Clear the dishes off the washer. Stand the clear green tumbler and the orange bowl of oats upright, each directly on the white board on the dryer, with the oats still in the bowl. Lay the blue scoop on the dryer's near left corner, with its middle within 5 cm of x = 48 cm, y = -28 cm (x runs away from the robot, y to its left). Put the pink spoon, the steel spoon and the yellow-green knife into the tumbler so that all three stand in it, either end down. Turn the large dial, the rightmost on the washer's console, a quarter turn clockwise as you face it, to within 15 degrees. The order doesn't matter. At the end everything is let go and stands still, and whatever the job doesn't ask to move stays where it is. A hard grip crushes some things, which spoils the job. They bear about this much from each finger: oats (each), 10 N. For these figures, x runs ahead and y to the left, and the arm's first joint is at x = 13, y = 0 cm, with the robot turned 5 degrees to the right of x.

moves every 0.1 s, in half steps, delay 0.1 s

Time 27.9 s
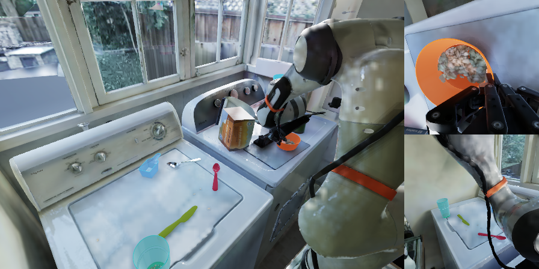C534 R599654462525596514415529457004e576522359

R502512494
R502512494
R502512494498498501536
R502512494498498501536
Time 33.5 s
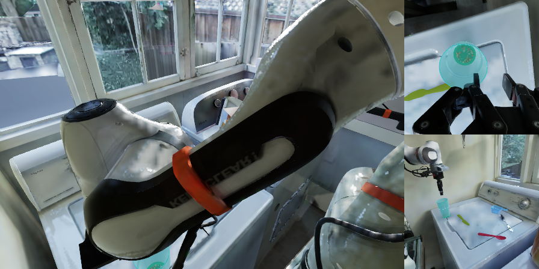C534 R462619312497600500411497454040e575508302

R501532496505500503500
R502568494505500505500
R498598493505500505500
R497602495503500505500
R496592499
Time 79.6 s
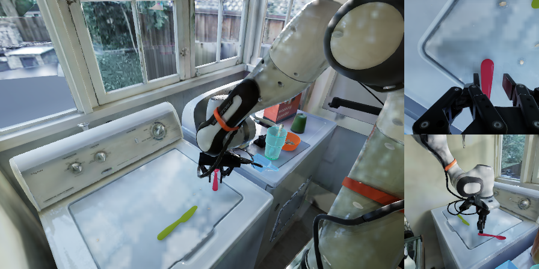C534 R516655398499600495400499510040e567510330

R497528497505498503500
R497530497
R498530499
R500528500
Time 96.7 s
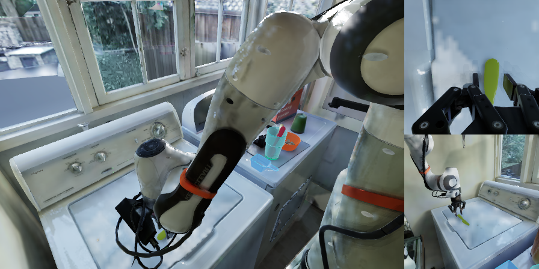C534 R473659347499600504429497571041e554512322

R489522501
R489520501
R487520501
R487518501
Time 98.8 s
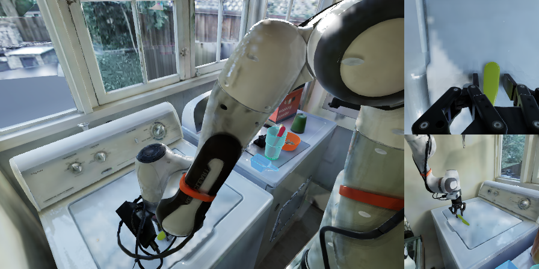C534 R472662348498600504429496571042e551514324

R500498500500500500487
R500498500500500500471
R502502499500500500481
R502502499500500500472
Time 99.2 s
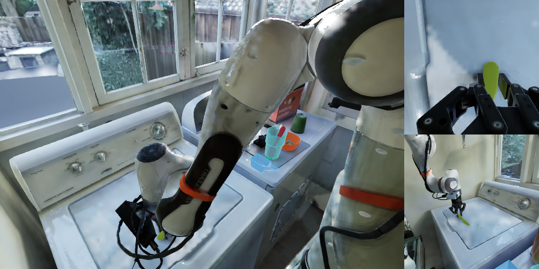C534 R472662348498600505429495570021e552514324

R502502499500500500479
R502502499500500500479
R502502499500500500479
R502488499
R502476499
R502450499
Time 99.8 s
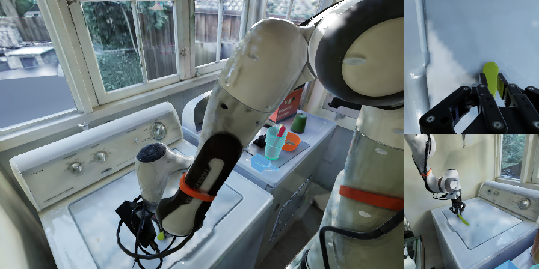C534 R472661348498600505429496571021e553513323

R502424499
R501410498
R497406495
R498430493
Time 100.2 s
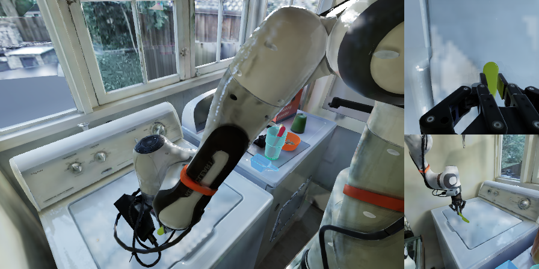C534 R472653349499600506430495572021e557511320

R498456491
R498478491
R501490490
R500494492
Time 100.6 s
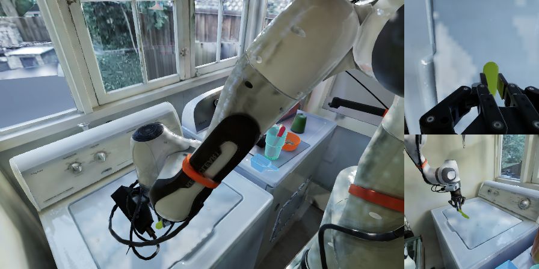C534 R472648348498600505430495571021e562510318

R499496496
R500496500
hold
hold
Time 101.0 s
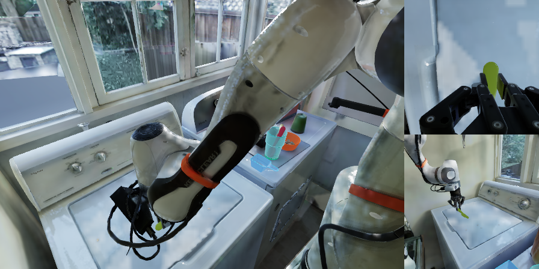C534 R472647347498600504429496570021e562510317

hold
hold
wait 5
R512492509497496497490
R522486518495492495490
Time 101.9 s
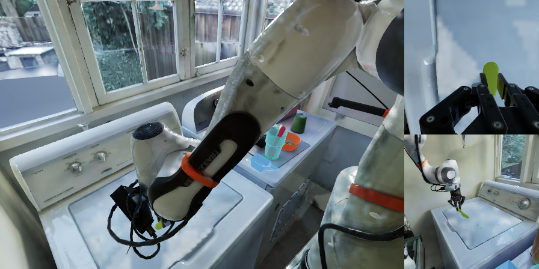C534 R472647348499600504429496570021e563509317

R554464545487478488490
R579442569480468482490
R603422594470454473490
R614408609463444469490
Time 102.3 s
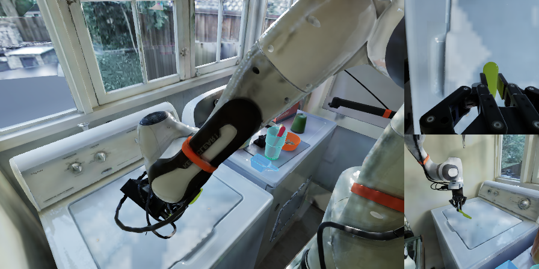C534 R484642355509600496420509559021e567509317

R619404614456434463490
R618408616453428460490
R619414621450420456490
R619422629449416451490
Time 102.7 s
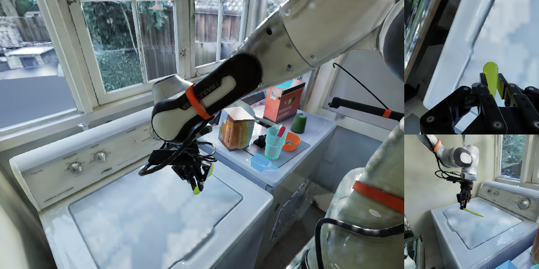C534 R505625370531593480409535522021e569509320

R615430634447414449490
R612434638448412447490
R610436639447412444490
R608434638447412442490
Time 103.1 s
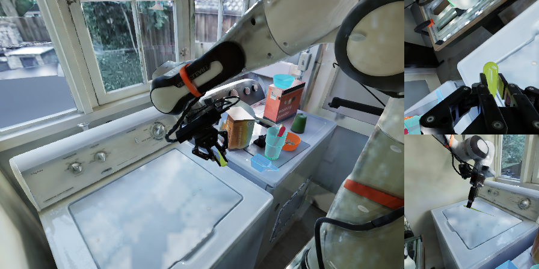C534 R523614384558578477419553476021e564511327

R608430638449412443490
R610428639448412445490
R614424640448412445490
R616422639448412447490
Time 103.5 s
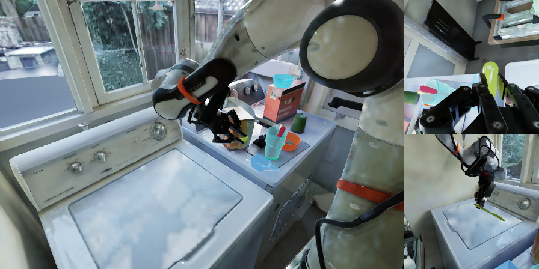C534 R543601404586550495463556426021e559513332

R623422636450414447490
R629422630449414449490
R631424628452414456490
R632424624451414460490
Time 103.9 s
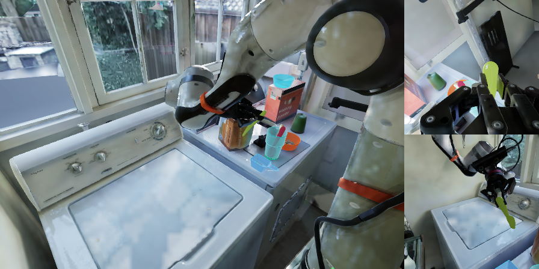C534 R562588424594526521511535407021e564511329

R632424620453418465490
R629426615455422467490
R605470596464436474490
R583514578472446480490
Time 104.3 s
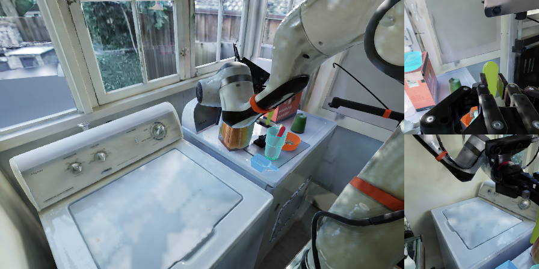C534 R584575442586517547546509412021e577508321

R539580548482462489490
R504628530489474495490
R482656520494482498490
R476666520500486500490
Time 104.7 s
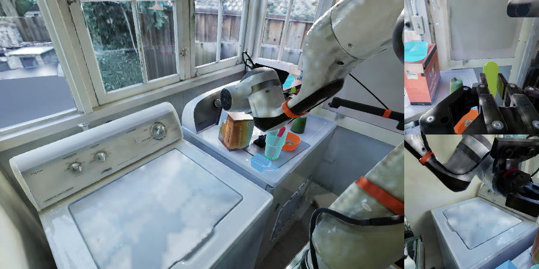C534 R592586445581518556557499418021e581508319

R477656525502490501490
R481642526502492501490
R482622528503492503490
R482608528503492503490
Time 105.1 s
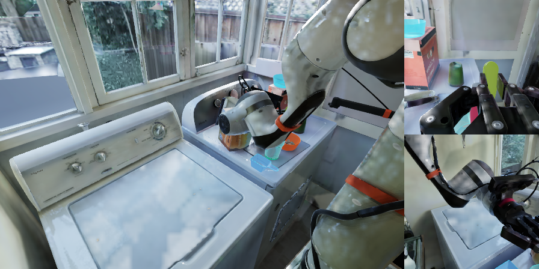C534 R592605445581517556557497418021e573510329

R482586530505490503490
R482570530503492503490
R482550530503492505490
R480534530503492505490
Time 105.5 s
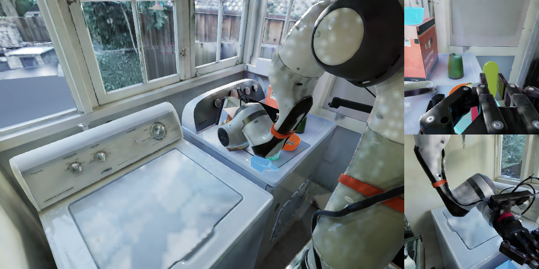C534 R592614445581516556557497418021e568512336

R480524528504492507490
R481522526504492507490
R481522524502492507490
R484522523503492505490
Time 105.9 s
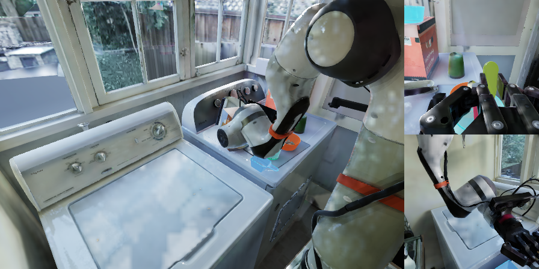C534 R591615446581517557558498418021e567513337

R487518519501492502490
R493514512
R496508507
R497502503
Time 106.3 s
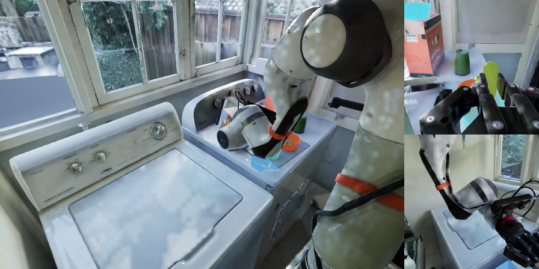C534 R590618448579517559560499420021e566513339

hold
hold
hold
hold
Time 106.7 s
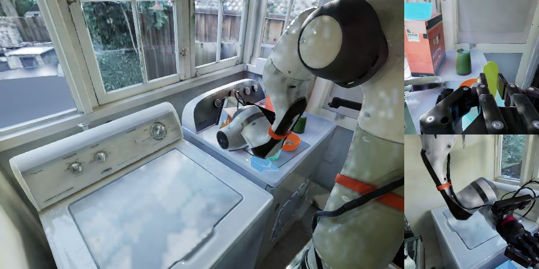C534 R589618449578517560561499420021e566513339

R503498497
R503498497
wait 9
R501498496500500500519
R499498498500500500519
R499498498500500500519
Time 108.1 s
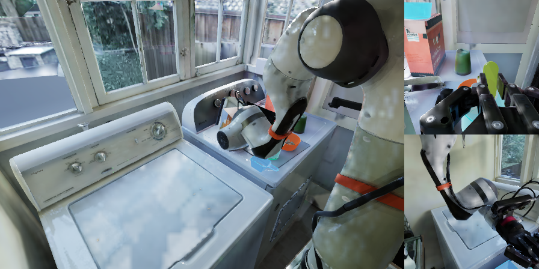C534 R589618449578517560561499420025e566513339

R499498498500500500511
R486492490
R476486481
R442468462
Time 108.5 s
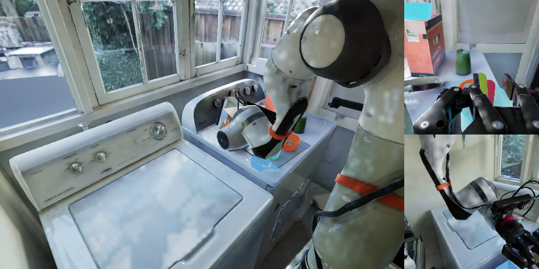C534 R588617448578517560561500421040e566513337

R412454441
R369460440501494504500
R338470449501484511500
R325496472502470515500
